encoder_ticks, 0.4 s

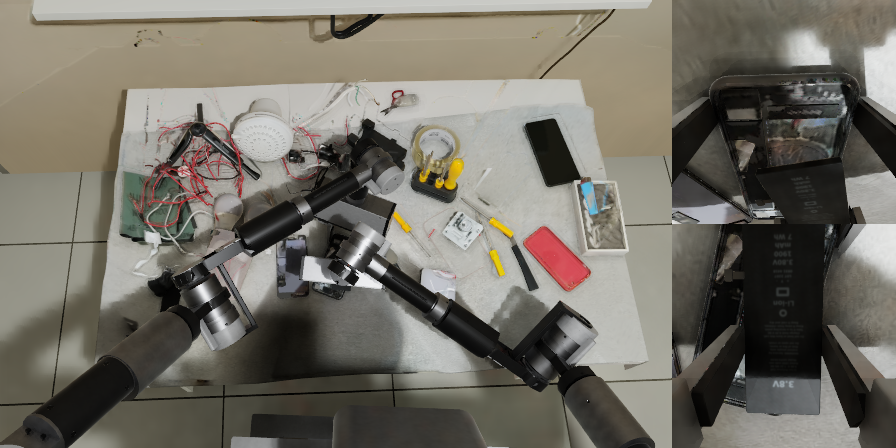R joints 142 -104 -146 -70 21 101 62, 445 44 37, 31 -1 -95, -6 -100 -1, 37. L joints -136 -111 148 -42 -36 96 -33, 518 40 14, -20 7 -98, -34 -94 1, 67. Camera 58 59 1228, 38 0 -92, 5 -100 2
3668,868,386,1254,2286,3192,2753,37,500,780,3734,1568,1644,3136,1670,67

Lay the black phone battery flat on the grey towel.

3664,908,383,1176,2322,3213,2693,0,500,780,3734,1568,1644,3136,1670,25
